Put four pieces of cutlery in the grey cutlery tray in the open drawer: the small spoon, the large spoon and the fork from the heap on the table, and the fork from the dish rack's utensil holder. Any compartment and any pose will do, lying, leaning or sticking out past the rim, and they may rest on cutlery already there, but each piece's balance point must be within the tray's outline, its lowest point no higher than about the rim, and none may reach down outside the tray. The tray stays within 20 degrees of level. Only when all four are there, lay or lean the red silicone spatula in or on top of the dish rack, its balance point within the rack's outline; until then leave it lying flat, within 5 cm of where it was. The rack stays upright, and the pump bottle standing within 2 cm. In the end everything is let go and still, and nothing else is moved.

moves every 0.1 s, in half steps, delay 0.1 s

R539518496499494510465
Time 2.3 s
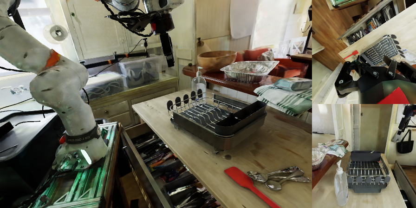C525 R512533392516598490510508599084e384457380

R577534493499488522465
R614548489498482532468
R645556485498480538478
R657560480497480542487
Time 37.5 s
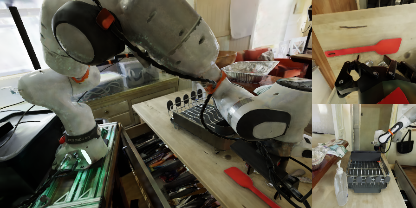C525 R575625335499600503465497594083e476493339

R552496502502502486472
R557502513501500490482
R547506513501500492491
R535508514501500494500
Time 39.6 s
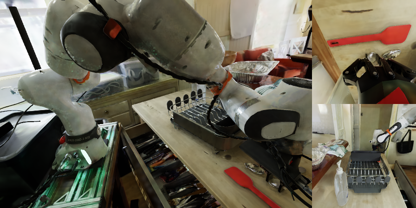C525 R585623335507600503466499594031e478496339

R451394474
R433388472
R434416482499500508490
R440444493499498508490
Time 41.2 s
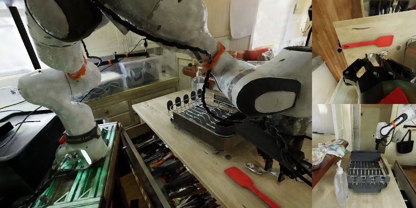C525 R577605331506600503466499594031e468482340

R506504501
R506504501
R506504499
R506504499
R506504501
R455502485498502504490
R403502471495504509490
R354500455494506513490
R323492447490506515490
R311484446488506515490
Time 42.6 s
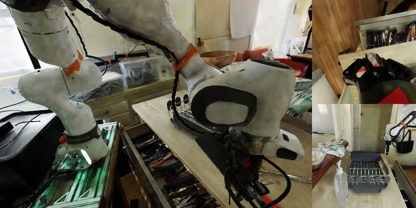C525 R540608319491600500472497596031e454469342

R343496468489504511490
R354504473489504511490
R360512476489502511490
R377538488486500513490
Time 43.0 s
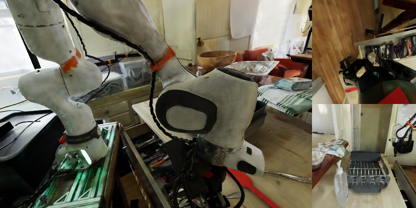C525 R517609315482598498475498597031e448463347

R391560499486496513490
R440578527487496509490
R486592551490494503490
R536588571495492493490
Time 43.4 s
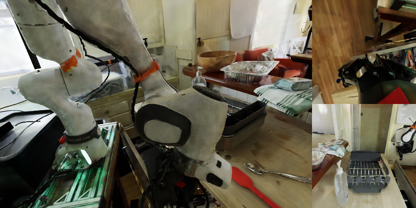C525 R501618315474596493473499596031e447463347

R563582580500492486490
R570588575503494478490
R567598564505494474490
R553618550507494471490
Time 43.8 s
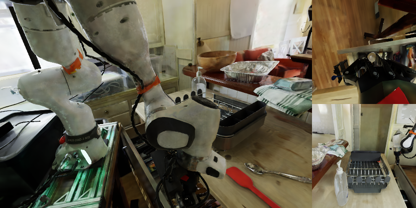C525 R507629328479598493469500595031e455470344

R541636543510496469490
R529638531509498473490
R521634527509498477490
R522612519506498483490
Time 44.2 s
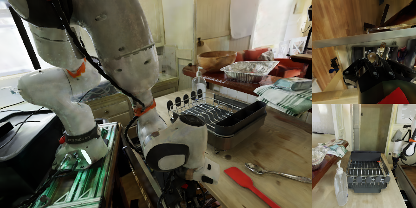C525 R512647335493600498466500594031e465481339

R522592515506498487490
R523558509503500490490
R522532503501500492490
R518512500499500492514
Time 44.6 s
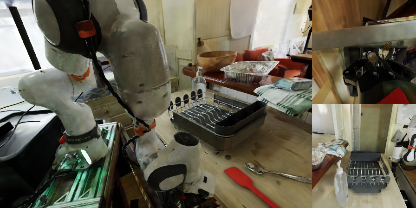C525 R512659338497600501465498594031e474492337

R514502498499500494512
R510500499499500494512
R508500501499500494506
R506500503
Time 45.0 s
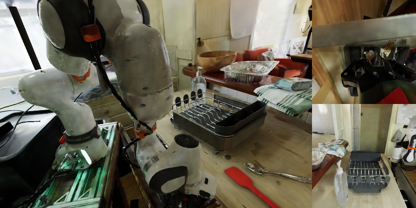C525 R514660337499600501465499594043e475493338

R504502502
R502502504
hold
hold
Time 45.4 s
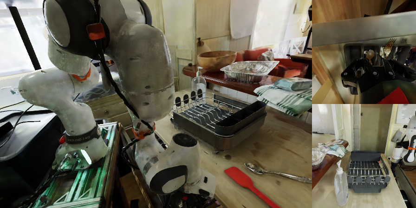C525 R515660338500600500465500594043e476494339

hold
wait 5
R503456492502504502500
R504412484502508502500
R505372470502514504522
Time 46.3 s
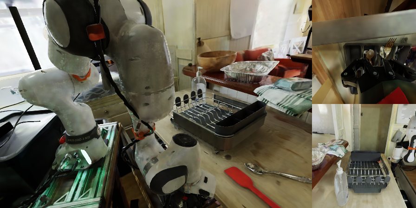C525 R516659338501600501466499594043e474492338

R499342458499516508523
R497324457499518512520
R500320466498520514511
R518334480500524516500
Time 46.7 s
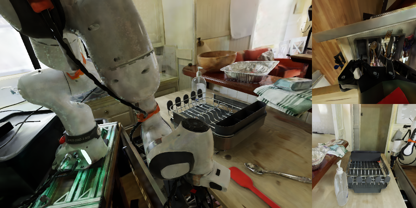C525 R523641331502600501477499597065e462481335

R533352490500528516500
R558386507502530516500
R579414515502530516500
R592444525504532517500
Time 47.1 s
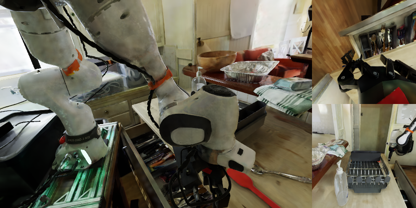C525 R533620328499600500492500600066e454470341

R599464532504532515500
R608482545506534515500
R613494549509534513500
R616504558509534513500
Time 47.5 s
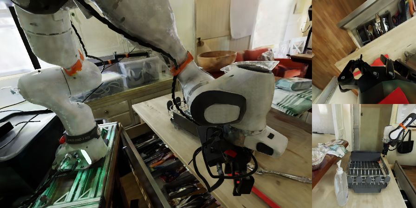C525 R549612331496600500509501600066e460472344

R617508564507534513500
R612512577507532513500
R605512587507530511500
R587510587507526511500
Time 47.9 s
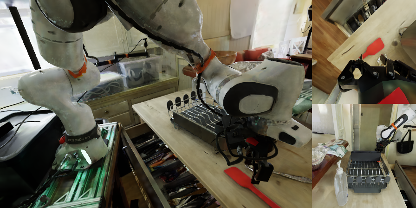C525 R567612339494600501525500597066e470480346

R569508580505522511500
R540504555505514511500
R516500532505508509500
R498498516507504509500
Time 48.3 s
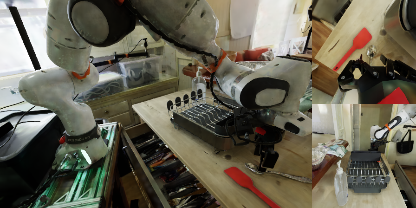C525 R578614349494600501534501594066e478487350

R489496507507504509500
R487494509507502509500
R486494515507502509500
R488494515505500509500
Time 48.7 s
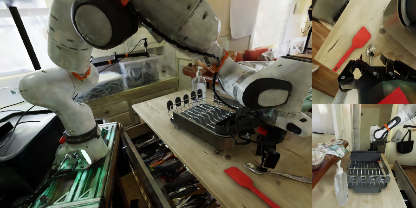C525 R579614349493600502537500593066e479488350

R492496513504496504500
R497498510
R499500506
hold
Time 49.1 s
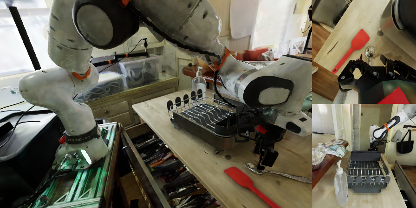C525 R578614351490599504536500593066e479488351

hold
hold
hold
R498520498500498500500
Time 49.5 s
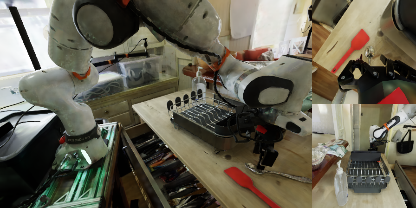C525 R578614351490599504535500594066e479489351

R498540500500496500500
R498550500
R502556496
R509546493
R515538492496498496500
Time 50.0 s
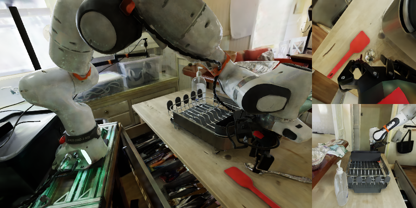C525 R575619352488599506534499594066e481491350

R515524492495498493500
R517516490495498493500
R515510490495498493500
R515508490495498493500
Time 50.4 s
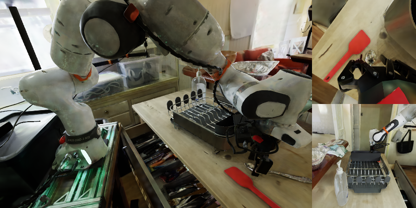C525 R575623352487599507534498594066e482493349

R513508489495498493460
R513508489495498493460
R511508491494498495460
R507506495496500498460
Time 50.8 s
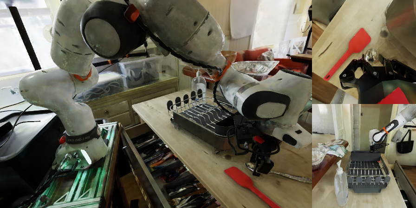C525 R577623351489599505533499594049e482493350

R502502498498500498460
R502502498498502500461
R500502498498502500461
R498502500498502500461
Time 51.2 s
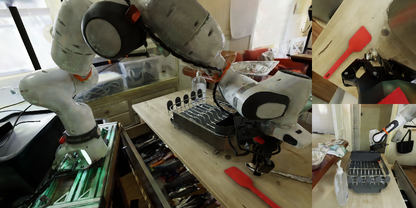C525 R578623351490599504533499595039e482494350

hold
hold
hold
hold
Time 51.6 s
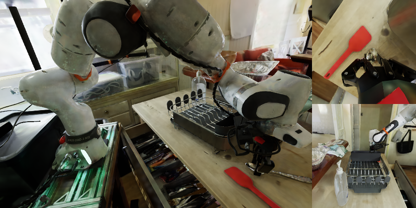C525 R578623351490599504533500594039e482494350

R494478495
R491456491
R484430484
R476406479
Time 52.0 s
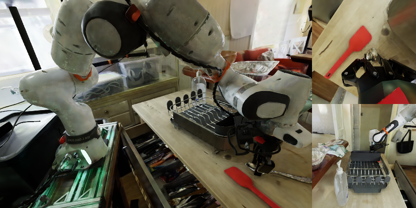C525 R578623350490599503534500594039e482493350

R461390473
R445384471504498504490
R443408485507498507490
R450436498507496507490
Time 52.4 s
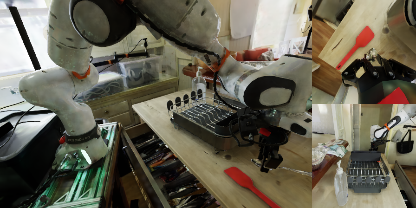C525 R578611345493600501535502594039e478487350

R456462511507496507490
R464476518509496507490
R470480519509496507490
R474478515509496505490
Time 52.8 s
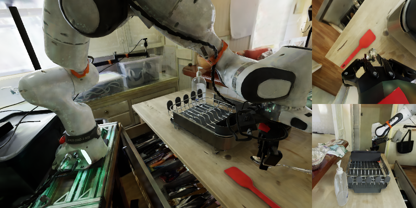C525 R575608344492600501535502594039e475483351

R479478510506496505490
R483482504
R490488503
R496496504
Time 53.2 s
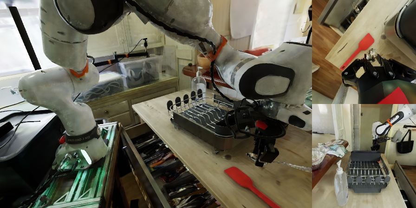C525 R572605345490599504534500594039e474481350

hold
R502504500
R504504498
R504504498
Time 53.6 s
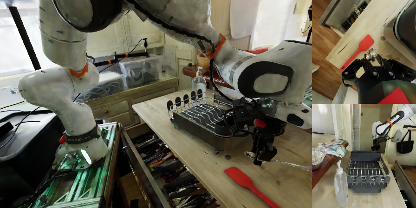C525 R572604346490599504533500594039e473480350

R504504498
R504504498
R504504498
R504504498
R504504498
R457506475502508502490
R409508453503516506490
R365508434503522510490
R338502425503522510490
R331498430501522508490
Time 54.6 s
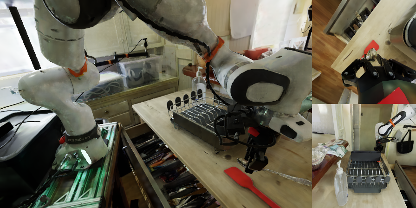C525 R560607339485599507540500592039e469478348

R330498438501520506490
R341500451501518506490
R354502459500514504490
R371506467500512504490
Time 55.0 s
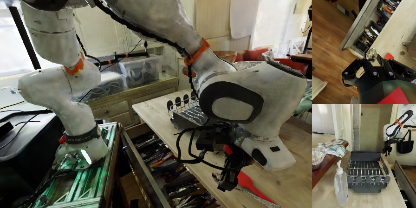C525 R536609328479597512550500587039e460470347

R385508471500508504490
R388522475502504504490
R388536475503500506490
R408566491505484509490
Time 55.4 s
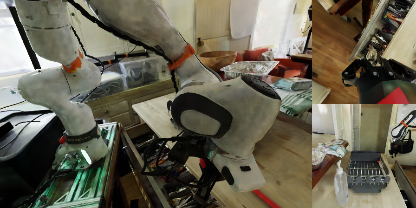C525 R518612323474596515554502584039e454467347

R429590506505468509490
R477594526500450502490
R513592542496440496490
R535582546496434485490
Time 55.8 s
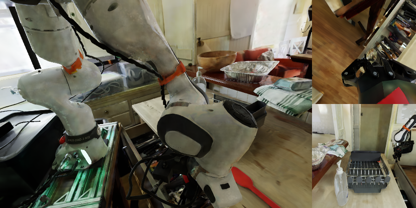C525 R507623325468594513541501591039e456469344

R539570545494434479490
R527568531495434473490
R514570522497436470490
R504582519500436468490
